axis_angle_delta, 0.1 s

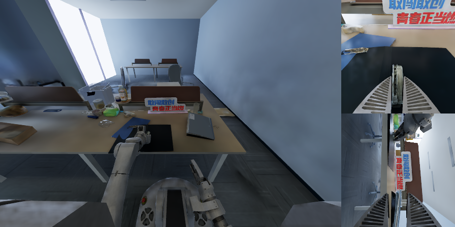R 212 -113 44, 97 26 0, 0 0 100, 42. L 465 224 33, 79 3 -61, 3 -100 -1, 24. Base. Camera -113 23 636, 84 0 -55, 0 -100 0

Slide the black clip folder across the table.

right position: 0.0 0.0 0.0; rotation: 0.88 0.03 0.46 0.1; gripper: 4.3
left position: -1.3 -0.1 -0.1; gripper: 0.0
base: 0.0 0.0 0.0
